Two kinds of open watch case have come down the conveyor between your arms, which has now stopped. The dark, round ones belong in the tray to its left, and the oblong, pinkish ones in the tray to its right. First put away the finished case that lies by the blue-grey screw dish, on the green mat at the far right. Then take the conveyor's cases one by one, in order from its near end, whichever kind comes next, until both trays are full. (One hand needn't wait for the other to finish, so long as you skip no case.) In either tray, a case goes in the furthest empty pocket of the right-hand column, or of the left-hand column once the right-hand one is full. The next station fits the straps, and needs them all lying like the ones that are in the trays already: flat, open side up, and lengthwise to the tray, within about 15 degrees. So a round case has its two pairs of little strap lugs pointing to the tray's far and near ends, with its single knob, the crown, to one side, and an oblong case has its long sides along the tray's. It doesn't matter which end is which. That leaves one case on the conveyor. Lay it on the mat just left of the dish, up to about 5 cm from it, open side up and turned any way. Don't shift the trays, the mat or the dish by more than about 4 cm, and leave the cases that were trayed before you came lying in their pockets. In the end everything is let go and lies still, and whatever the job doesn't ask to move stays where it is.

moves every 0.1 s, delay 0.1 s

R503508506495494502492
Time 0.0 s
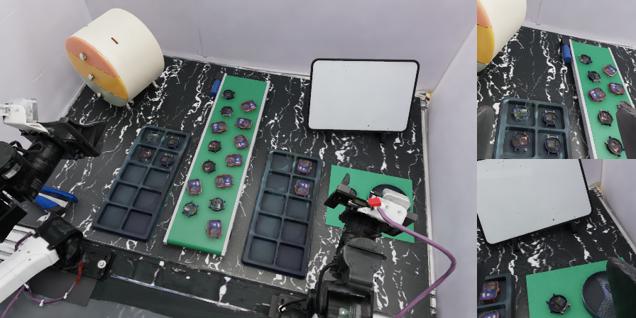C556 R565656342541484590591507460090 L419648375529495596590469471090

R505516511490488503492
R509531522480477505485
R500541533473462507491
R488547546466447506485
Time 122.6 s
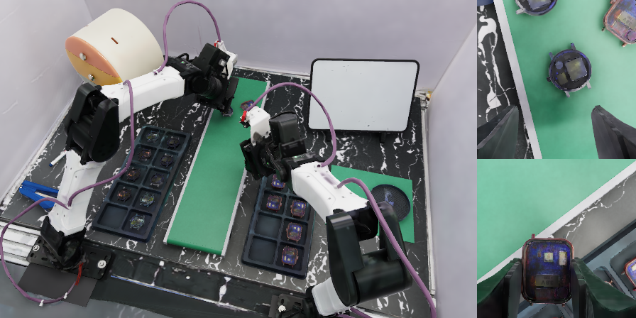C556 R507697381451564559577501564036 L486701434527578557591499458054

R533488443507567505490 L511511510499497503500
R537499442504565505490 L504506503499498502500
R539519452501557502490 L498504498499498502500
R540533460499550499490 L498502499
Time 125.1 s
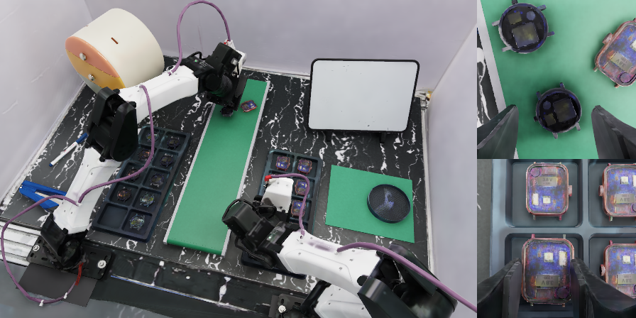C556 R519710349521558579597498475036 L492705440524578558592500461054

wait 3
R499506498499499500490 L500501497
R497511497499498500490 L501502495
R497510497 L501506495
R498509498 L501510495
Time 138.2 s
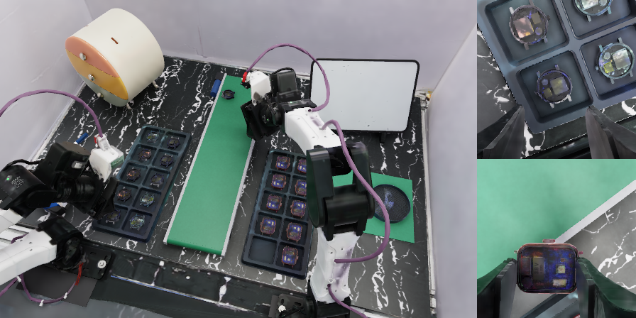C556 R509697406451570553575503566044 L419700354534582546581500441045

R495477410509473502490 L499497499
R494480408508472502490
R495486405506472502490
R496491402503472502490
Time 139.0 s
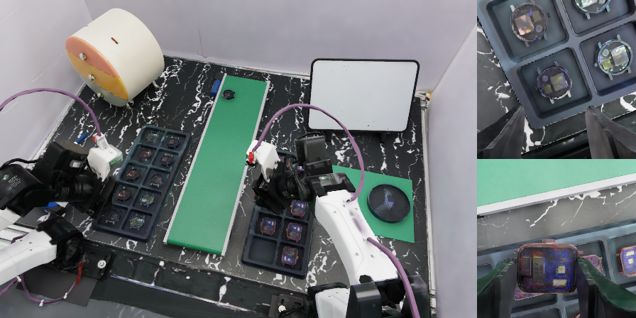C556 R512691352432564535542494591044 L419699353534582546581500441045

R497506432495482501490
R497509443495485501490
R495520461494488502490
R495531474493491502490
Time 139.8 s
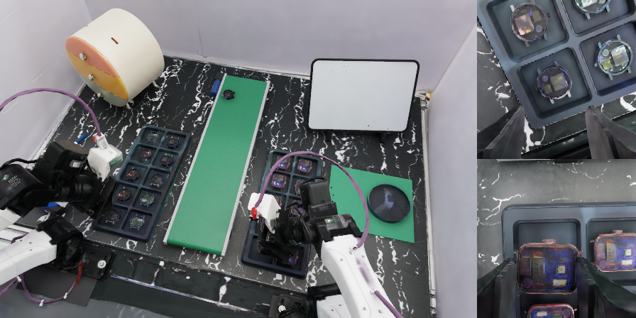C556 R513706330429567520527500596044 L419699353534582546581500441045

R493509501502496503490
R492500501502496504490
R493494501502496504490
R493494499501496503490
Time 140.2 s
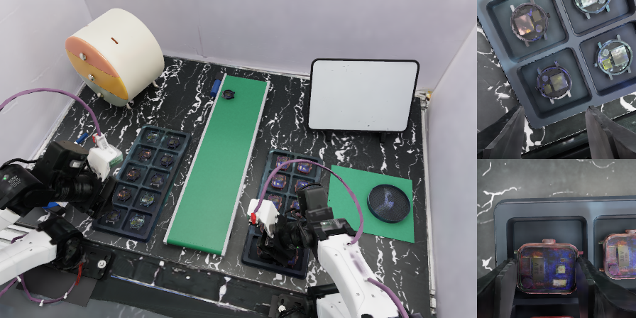C556 R513712330429568519527502596044 L419699353534582546581500441045

R493495496500496503490
R493495496500496503490
R494495496500496503490
R495496497500497502490
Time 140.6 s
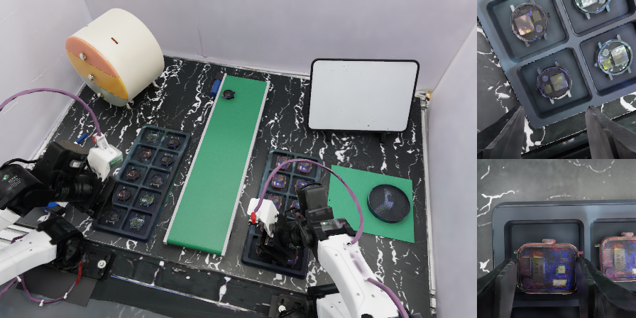C556 R513711330428567519526501597044 L419699353534582546580500441045

R496496497
R498497498
R499498499
R500498501
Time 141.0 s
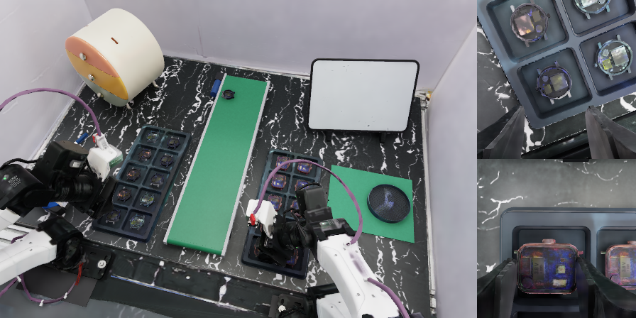C556 R512711329426566517524502597044 L419699353534582546580500441045

R500498502
R500497502
R500498502
hold
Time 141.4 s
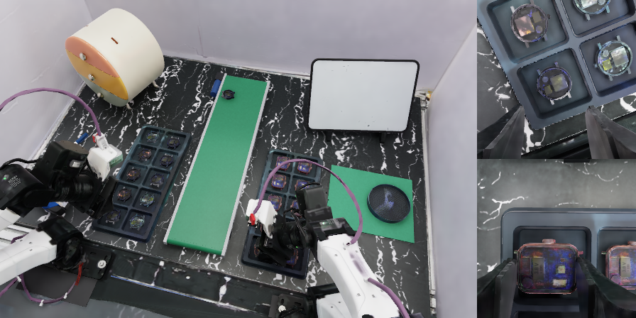C556 R512711329426565517523501597044 L419699353534582546580500441045

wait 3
R502502500
R502503500
R502503500
R502503500
R502503500
R502503500
R501503500
R501503500
R501509500
R501513500
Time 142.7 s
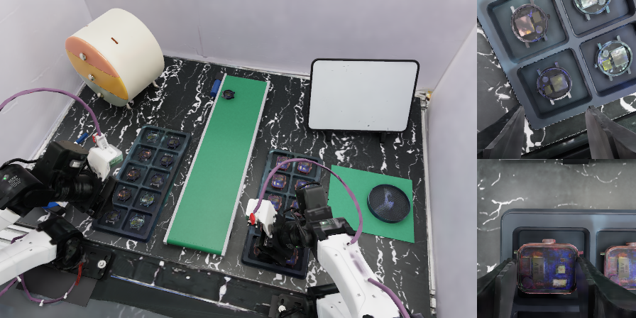C556 R511710329426565517523501597044 L419699353534582546580500441045

R501515500
R501514499
R500509501
R500505501
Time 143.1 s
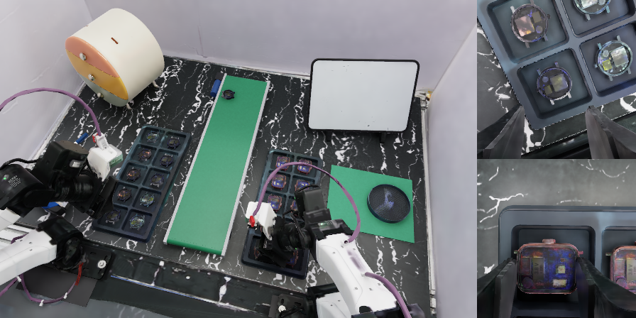C556 R512714329426566516523502597044 L419699353534582546580500441045

R500504501
R501504499
R501504498
R501504498
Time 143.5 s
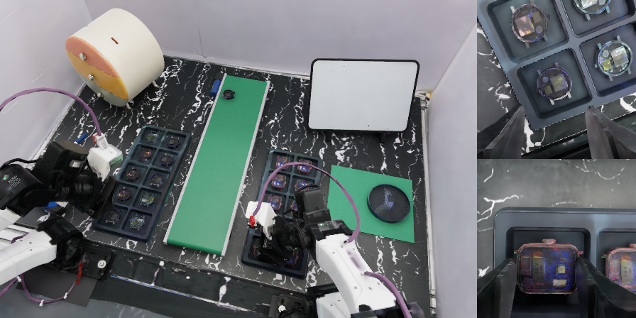C556 R511714330426565517523501597044 L419699353534582546580500441045

R501503498
hold
hold
hold
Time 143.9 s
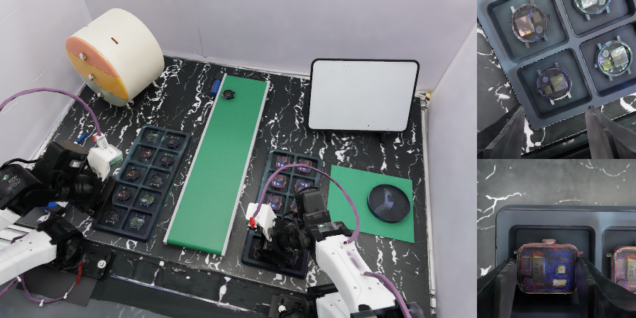C556 R512715329426566516523502597044 L419699353534582546580500441045

hold
hold
R500500501500500500514
R500500501500500500506
R500500501500500500505
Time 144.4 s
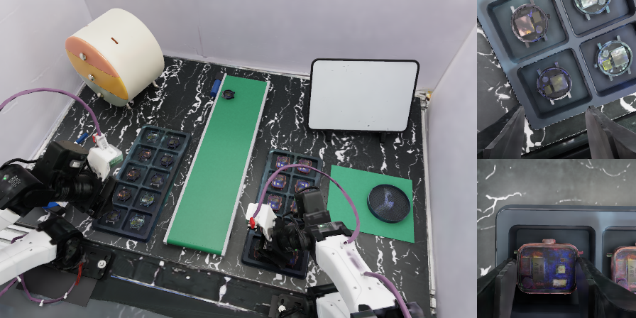C556 R512715329426566517523501597049 L419699353534582546580500441045

hold
hold
hold
hold
R500482501501501501500
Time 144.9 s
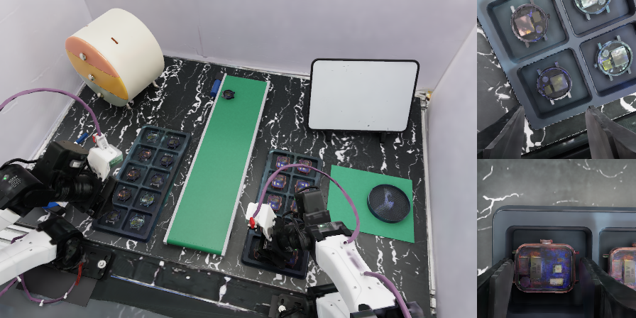C556 R512715330426565517523501597050 L419699353534582546580500441045

R499463504503500501500
R498448512504503502500
R496440519504505502500
R495451528500510503500
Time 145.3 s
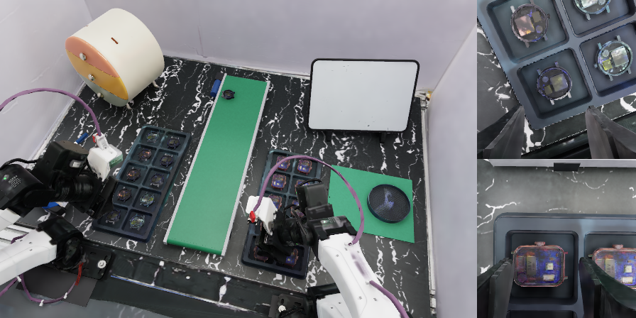C556 R511705332426564520523496597050 L419699353534582546580500441045

R494461534497514503500
R492474549496519504500
R490481563498523504500
R488485578502527505506
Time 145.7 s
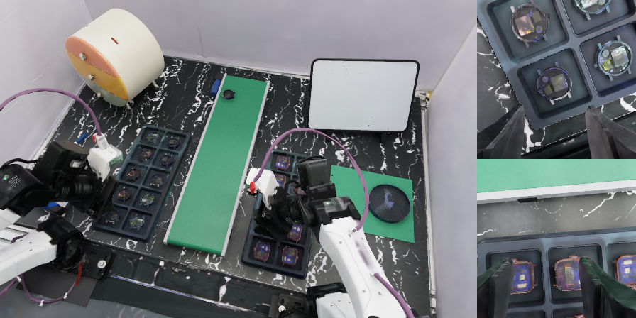C556 R510695342427562528535499594050 L419699353534582546580500441045

R485484588506529505506
R483478599510532506507
R482475608512534507500
R482474612513536508500
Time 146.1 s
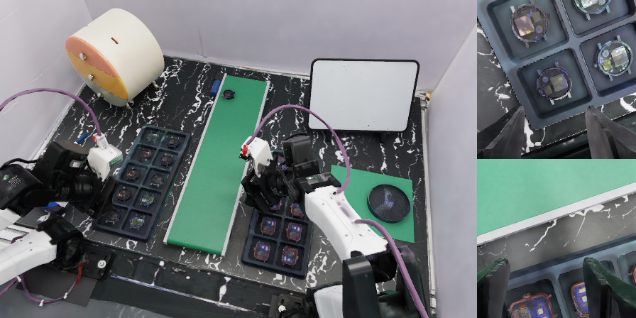C556 R507697359433564539553504585056 L419699353534582546580500441045

R482473614514537508500
R482471614515538508500
R483469613515539507500
R484469609515539507500
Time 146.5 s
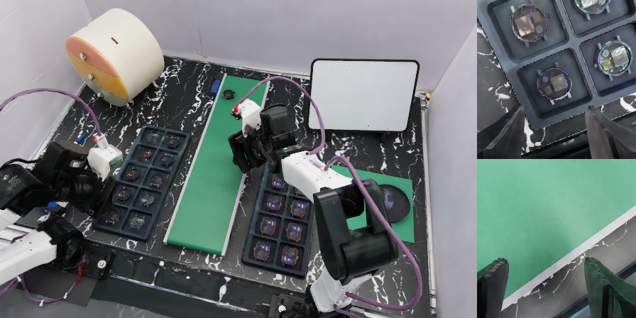C556 R500698393449560562578502563057 L419699353534582546580500441045

R486470605514539507500
R488473598514537506500
R490475593513536505500
R492484583511534504500
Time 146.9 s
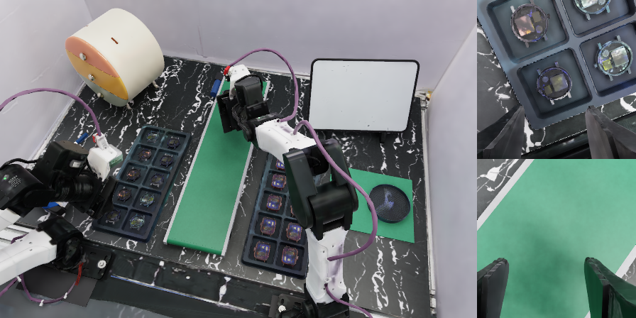C556 R494695423470552579593500536057 L419699353534582546580500441045

R494494575508533503500
R496507562505530502500
R498516553503528501500
R500521538502523500500
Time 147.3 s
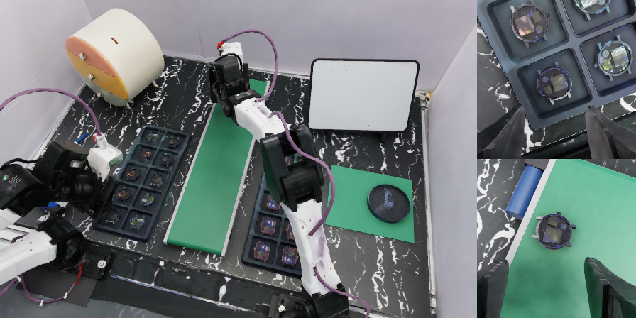C556 R490697448490546588599500511057 L419699353534582546580500441045

R501519528502520499500
R502509513501514499500
R502496506503510500500
R501487501503507500500
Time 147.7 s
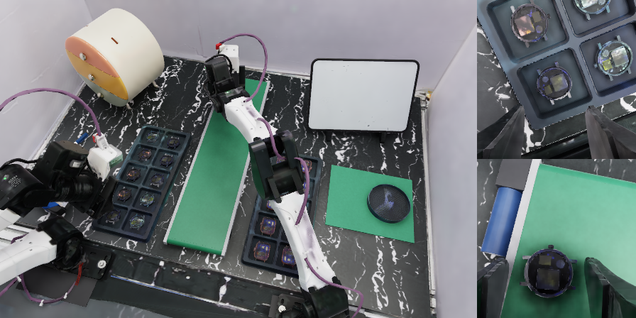C556 R490707456504548588600498497057 L419699353534582546580500441045

R499480502505506501500
R498479502506505501500
R497479503506505502500
R497482503506504502500
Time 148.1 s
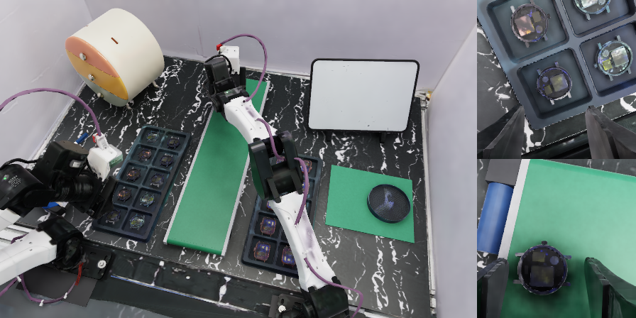C556 R491708456506549587600497494057 L419699353534582546580500441045

R496483503505503502500
R498485504504502501500
R499487504504501501500
R501493502
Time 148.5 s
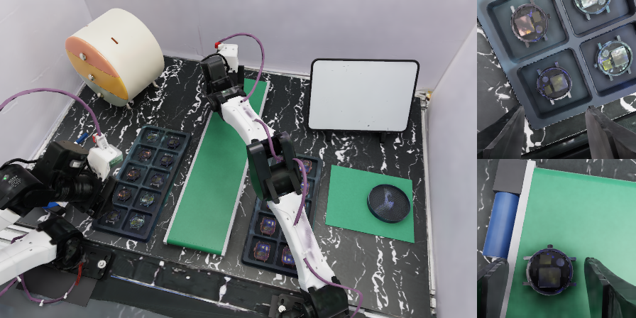C556 R490705456509546588600498491057 L419699353534582546580500441045

R501502500
R501505498
R501504498
R501504498
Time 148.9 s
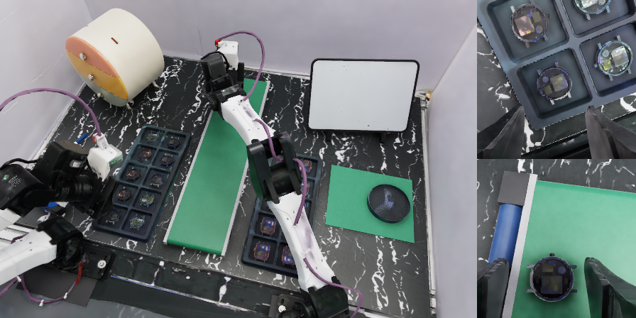C556 R490703457509544589600499491057 L419699353534582546580500441045

hold
R500497500
R500497500
R500496500
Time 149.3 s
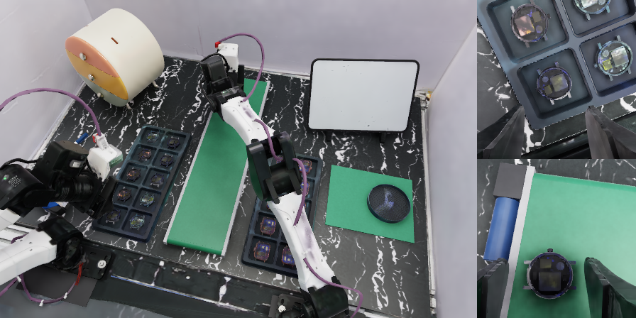C556 R490704457509545589600498491057 L419699353534582546580500441045

R500496500
R500496500
R499495500
R499495500
R499495500
R499495500
R499496500
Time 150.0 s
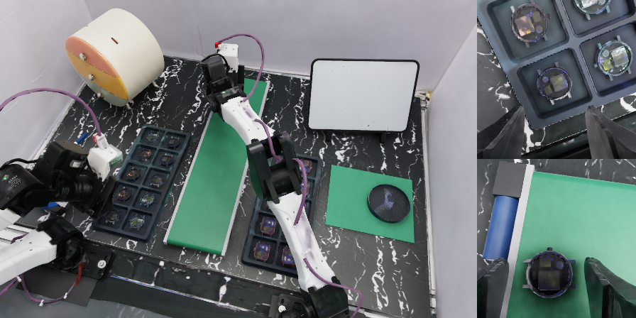C556 R490704457509545589600498491057 L419699353534582546580500441045

R499498500
hold
hold
R500502500
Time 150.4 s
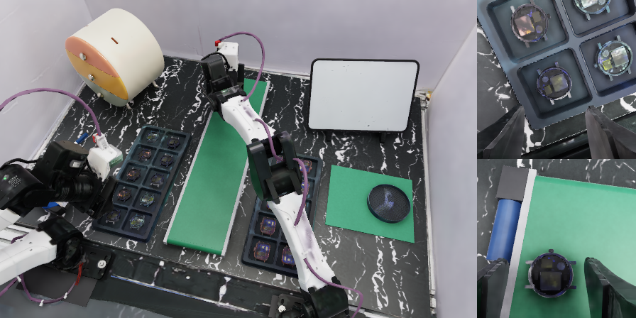C556 R490703457509544589600499491057 L419699353534582546580500441045

hold
R501507500
R501512499
R502517499
R501517499
R501509501
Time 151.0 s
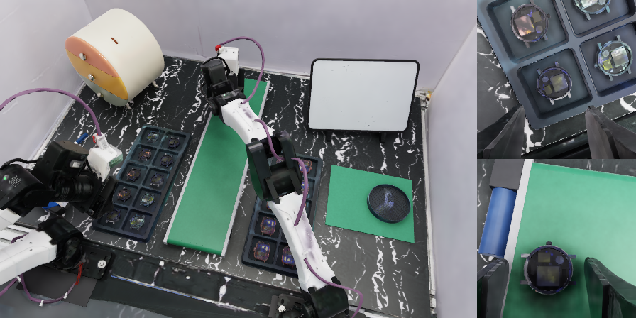C556 R490708456509546588600498491057 L419699353534582546580500441045

R499504502
R499499502
R499499501
hold
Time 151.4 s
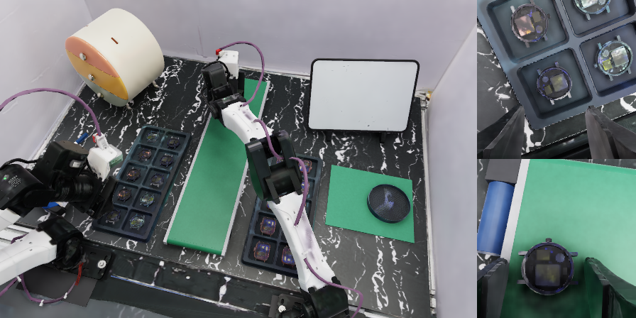C556 R490710456508545589600499491057 L419699353534582546580500441045

hold
R501498501
hold
R501498500
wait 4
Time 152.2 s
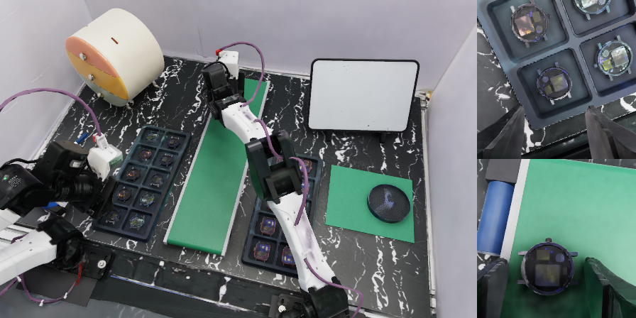C556 R490710456508545589600498491057 L419699353534582546580500441045

hold
hold
hold
R500500500500500500466
R500500500500500500465
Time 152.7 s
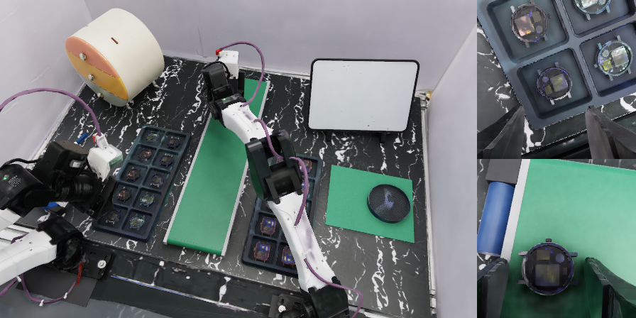C556 R490710456508545589600498491053 L419699353534582546580500441045

R500500501500500500474
R500500500500500500482
R500500500500500500482
R499500500500500500482
R499477501502500501490
R499455502504500502490
R505446496504501502490
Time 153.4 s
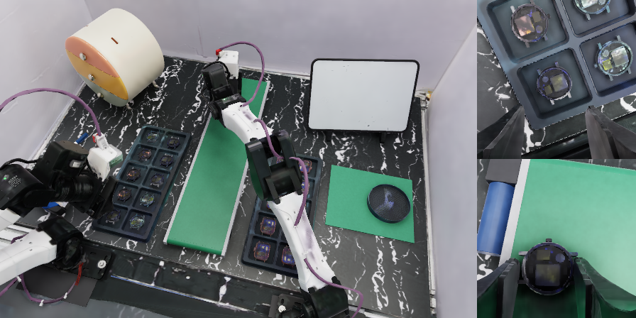C556 R490709456508545589600498491042 L419699353534582546580500441045

R510439491504501502490
R522447479503502502490
R532465469
R545487460499504500490
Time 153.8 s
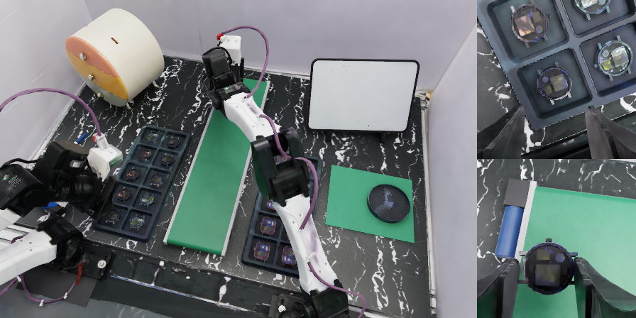C556 R491694453507541591600501492042 L419699353534582546580500441045

R554498459500505500490
R561503456501506501490
R563501454503506501490
R564496451505505502490
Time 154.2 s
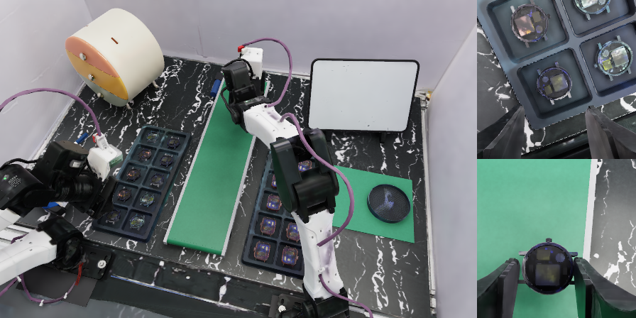C556 R508692434512546588599498487042 L419699353534582546580500441045

R565493449506505502490
R567494447505505501490
R568495446505505501490
R567499445504504500490
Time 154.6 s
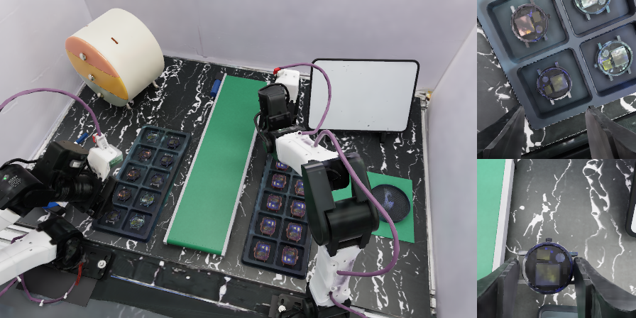C556 R529690415517544588598499481042 L419699353534582546580500441045

R567503444502504500490
R564505445501503500490
R561505446500502500490
R555510449500501499490
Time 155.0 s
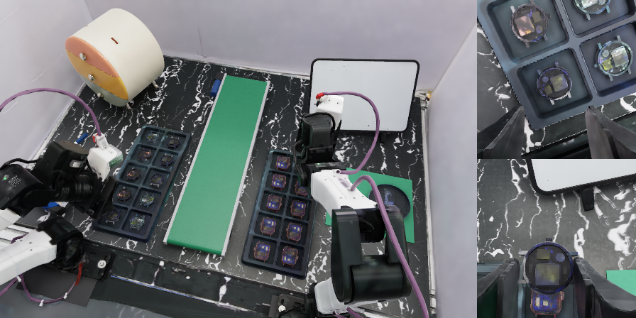C556 R552688394524541588596501474042 L419699353534582546580500441045

R551515452498500499490
R543531458496499499490
R538544462495499500490
R527555470494498501490
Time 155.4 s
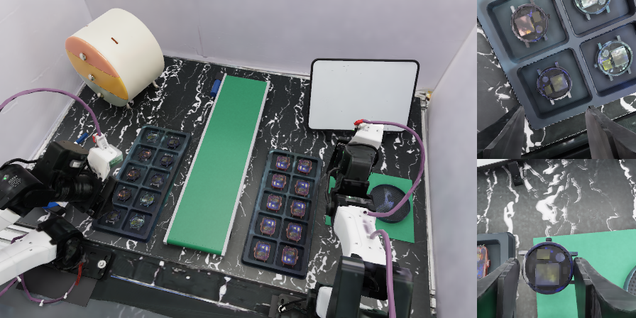C556 R570690378530539587595500468042 L419699353534582546580500441045

R520557477495497502490
R510545490497496501490
R503536498498496501490
R499520503500496501490
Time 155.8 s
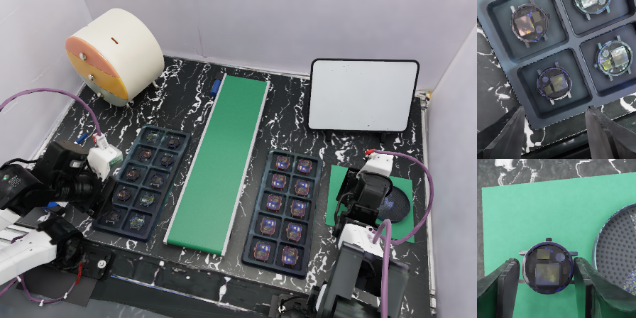C556 R576705369530544584594500466042 L419699353534582546580500441045

R500510505
R501506504
R502509502
R502512500497500502490
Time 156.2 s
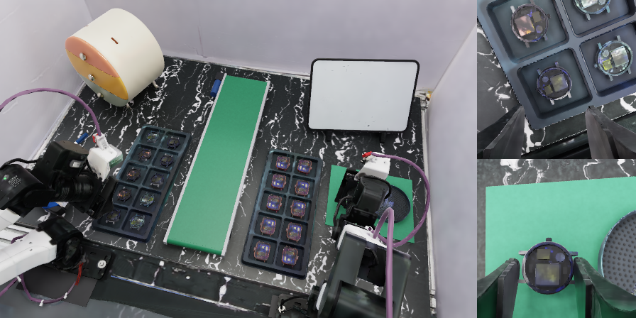C556 R576707370528542587595500470042 L419699353534582546580500441045

R502514499497500502490
R502513498496500502490
R501508499
R500502499
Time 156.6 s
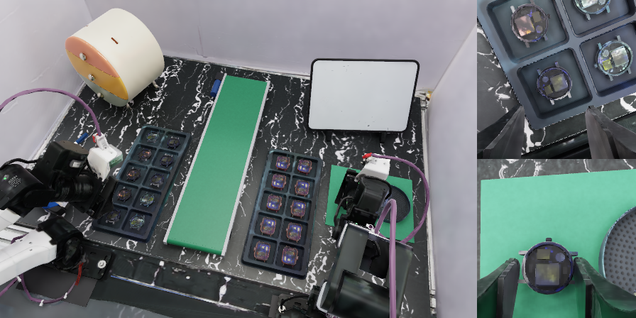C556 R576710369527544585595500470042 L419699353534582546580500441045

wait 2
R501505500500501500490
R503510499
R504515499
R504517498500502500490
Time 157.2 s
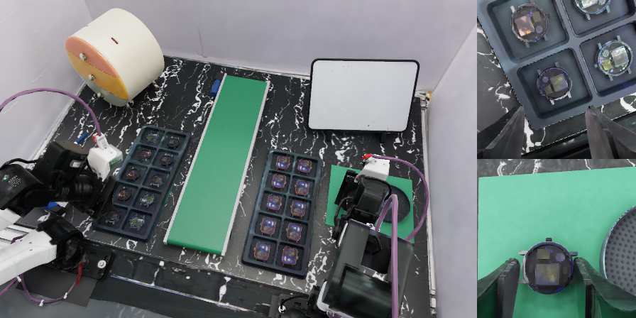C556 R576711370527545585595500470042 L419699353534582546580500441045

R504511501
R503504503503501498490
R502499503503501498490
R501499501
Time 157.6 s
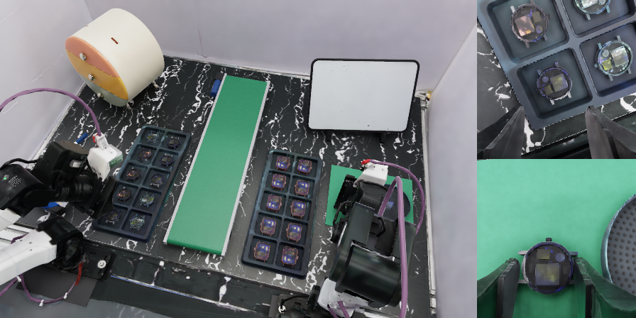C556 R577716369527546585595501469042 L419699353534582546580500441045

hold
hold
hold
hold
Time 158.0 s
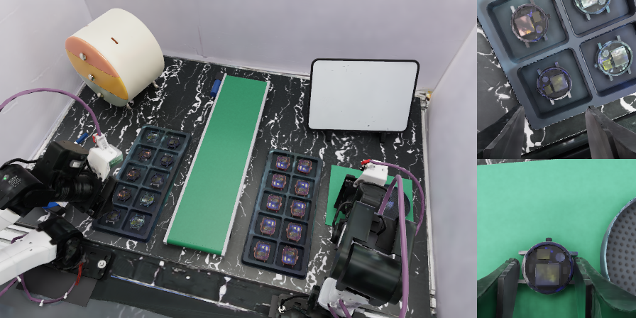C556 R577716369527544585595500469042 L419699353534582546580500441045

hold
R500501499500501500514
R500501500500501500509
R500500500500500500508
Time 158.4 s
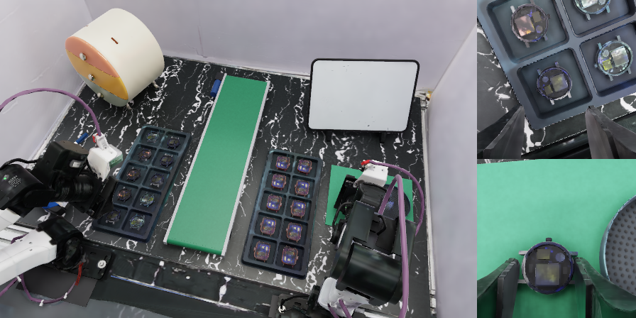C556 R577716369528544585595500469042 L419699353534582546580500441045

hold
hold
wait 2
R501480504501500500500
R503460508504500499500
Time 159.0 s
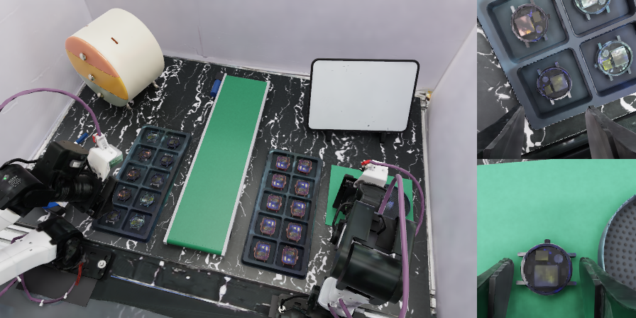C556 R577716369528544585595500468050 L419699353534582546580500441045

R503448507503500499500
R502442506503500499500
R498462498
R496482491492500504500
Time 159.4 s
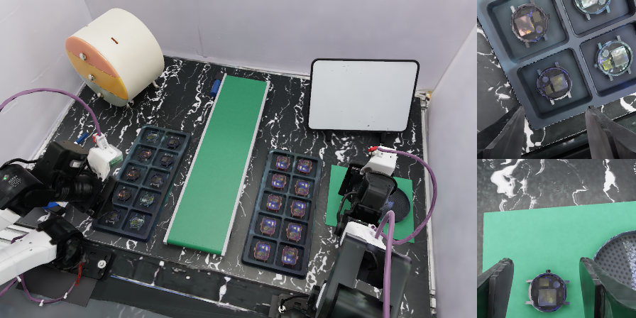C556 R579699372530536588595499468050 L419699353534582546580500441045

R495500490491500505500
R496505492491500504500
R498503495495500503500
R499498498498500502500
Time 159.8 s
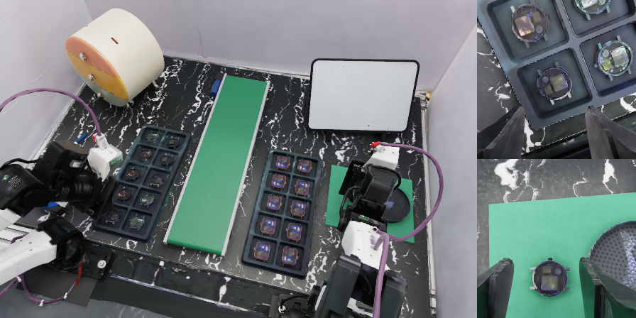C556 R578698370529542586595499468050 L419699353534582546580500441045

R500493501
R501491503
R501490503
R501490503
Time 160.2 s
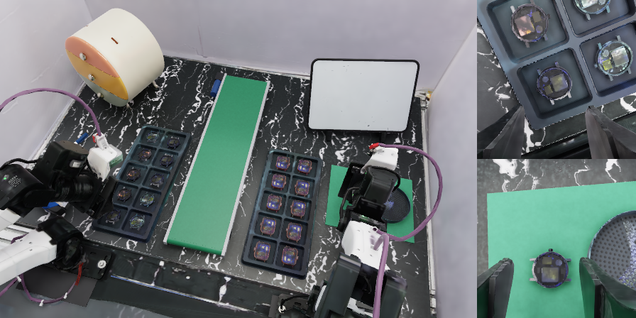C556 R577700369528546584595500468050 L419699353534582546580500441045

R501490503
R501491503
R500495502
hold
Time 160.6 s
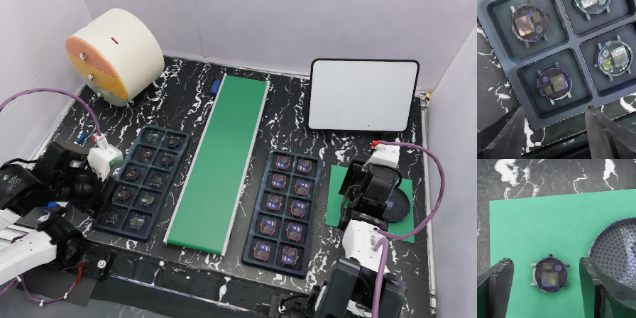C556 R577697369529544585595500468050 L419699353534582546580500441045

hold
hold
hold
hold
